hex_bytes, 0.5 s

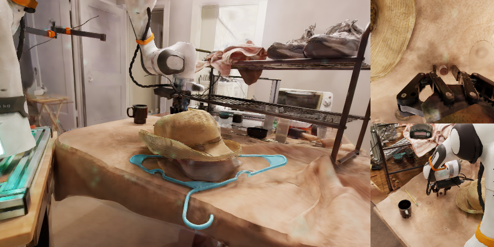R -10 224 815, -1 100 1, -55 -1 84, 45. Camera 245, 2 23 97, 100 -7 0

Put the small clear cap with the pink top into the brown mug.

7F480780B7F77F68037FF
